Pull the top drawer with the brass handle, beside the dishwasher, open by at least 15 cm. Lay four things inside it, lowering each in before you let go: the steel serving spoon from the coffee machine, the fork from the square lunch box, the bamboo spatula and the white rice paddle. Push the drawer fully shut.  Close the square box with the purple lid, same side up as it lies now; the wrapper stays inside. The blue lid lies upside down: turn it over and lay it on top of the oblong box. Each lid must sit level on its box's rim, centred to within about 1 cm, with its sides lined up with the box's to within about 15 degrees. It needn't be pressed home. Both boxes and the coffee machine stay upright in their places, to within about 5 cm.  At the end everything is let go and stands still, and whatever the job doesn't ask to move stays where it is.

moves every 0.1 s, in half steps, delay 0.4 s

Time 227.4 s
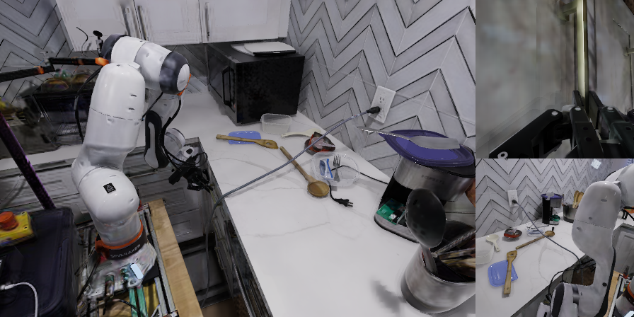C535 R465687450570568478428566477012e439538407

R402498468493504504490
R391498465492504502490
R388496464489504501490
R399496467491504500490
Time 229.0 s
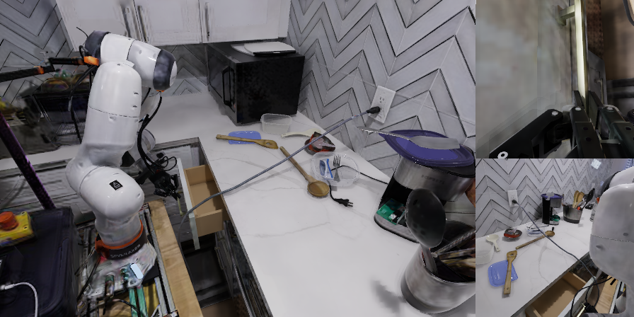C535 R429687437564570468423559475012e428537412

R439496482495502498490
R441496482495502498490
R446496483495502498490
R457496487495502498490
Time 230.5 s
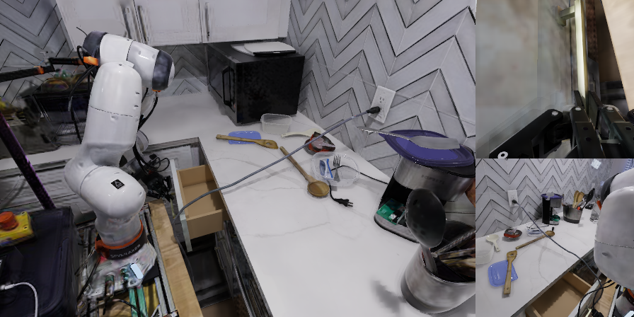C535 R423687435563570467423558475012e427538413

R474496493
R474496493
R474496493
R474496493
R474496493
R474496493
R474496493
R474496493
R486498496
R500500500
R500500500496502497515
R500500500496502497515
R500500500496502497514
R501500497495502498506
R501500493494500497500
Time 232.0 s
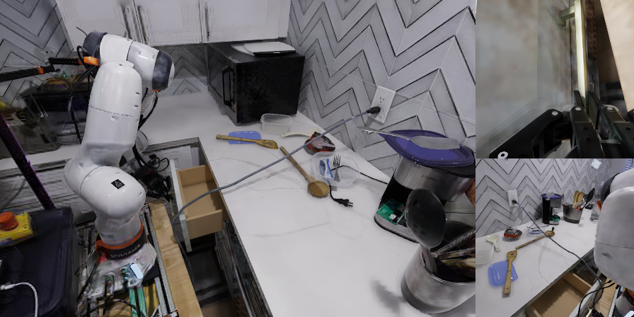C535 R423687435563570467423558475012e427538413

R503498492494500497500
R505496493495500496500
R504496495
R504496500
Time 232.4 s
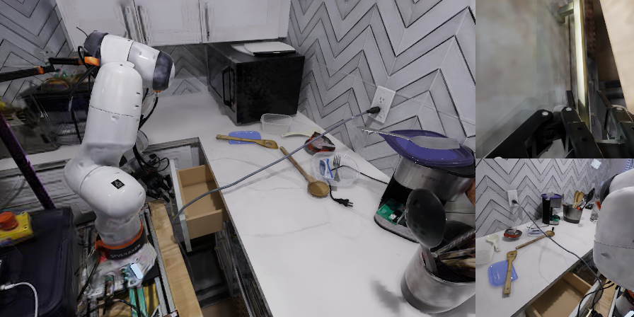C535 R422687436563571467422558476027e427538414

R504498500
hold
R493492504
R486482507
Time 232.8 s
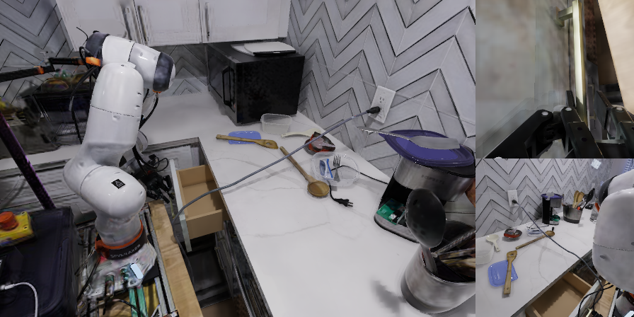C535 R422687435564569465423559475027e427539415

R482466514500500504500
R485450519501500506500
R493434522505502509500
R500424522507502510500
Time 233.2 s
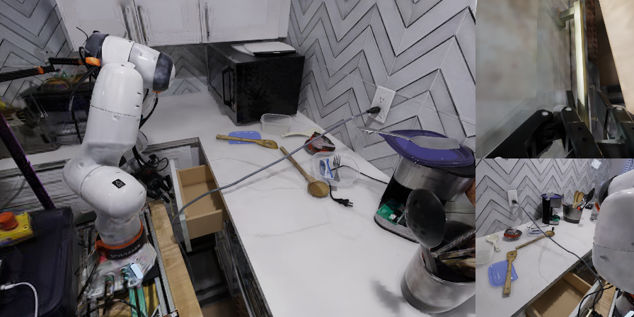C535 R422687435564569465423559475027e426539414

R504410520513502511500
R501402520517500516500
R502388517527500517500
R509376513532500515500
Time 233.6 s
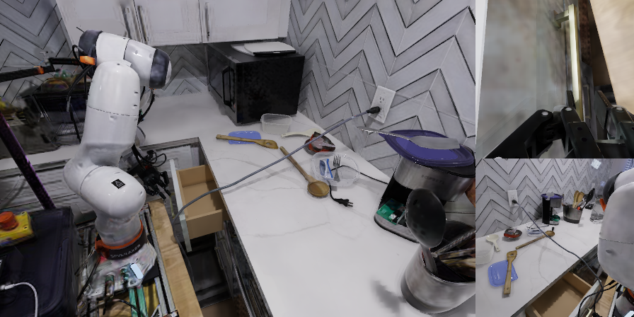C535 R418682437560570463420556476027e424535411

R534376514540510508500
R561378522546520498500
R583392529548530493500
R582416523544538493500
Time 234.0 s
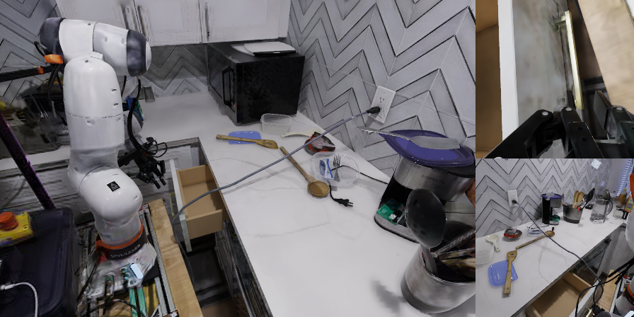C535 R413670441548579462412545483027e414526395

R577442514537542497500
R573462509532544501500
R569470511530548502500
R570474513530550502500
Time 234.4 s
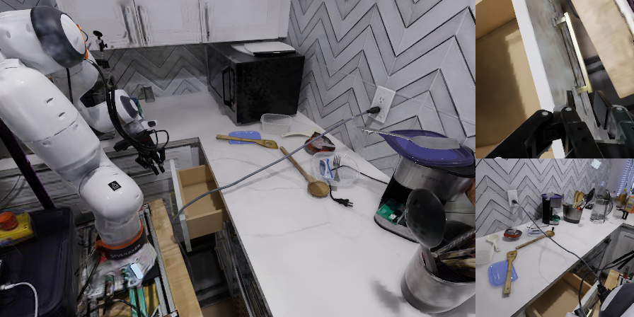C535 R417651445539588471410542506027e393521369

R572474516530552500500
R571474519527554499500
R570472526527554499500
R570470533525556500500
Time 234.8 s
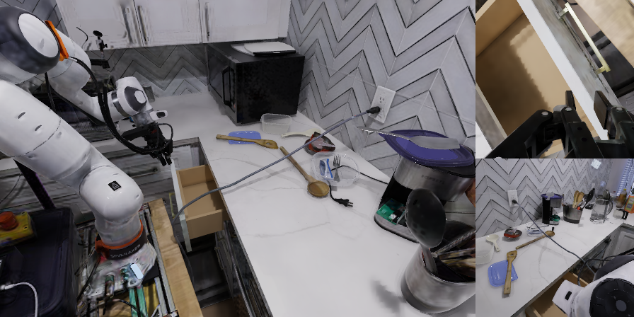C535 R425645447530592476412537532027e388522361

R571472544525556500500
R572474550522558500500
R572478559521558500506
R570484569517558502506
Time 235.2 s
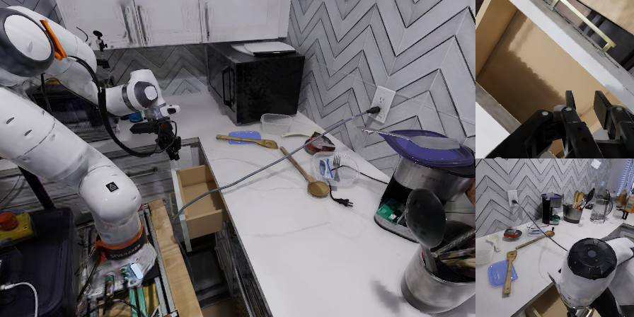C535 R433640451521596480423529557027e387522361

R571488580515558503507
R570492585514558504500
R556500568509544504500
R556500568508544503500
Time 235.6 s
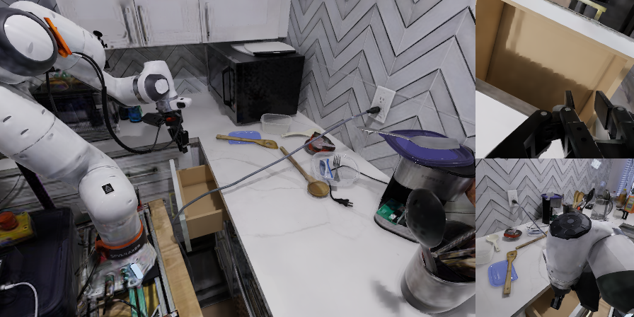C535 R442635458516598485441521578033e390522366

R560498570507546501500
R552498556504538500500
R557496561504540500506
R561494565505544502506
